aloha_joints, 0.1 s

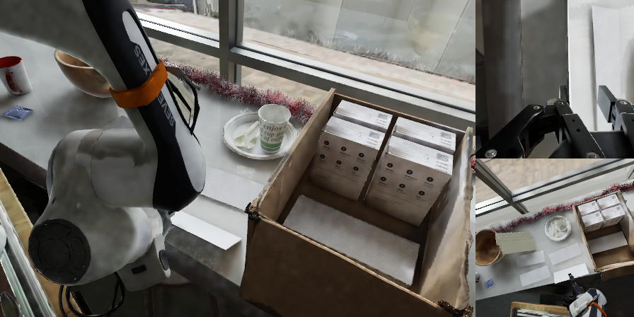R joints -42 17 -4 -154 94 135 -66, 326 -164 70, 58 40 -71, 71 20 68, 37. Camera 134 -542 603, 52 53 -68, 73 -69 2
[-0.740, 0.305, -0.063, -2.692, 1.633, 2.353, -1.145, 0.42]

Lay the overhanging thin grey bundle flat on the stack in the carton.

[-0.737, 0.292, -0.058, -2.693, 1.627, 2.357, -1.129, 0.00]
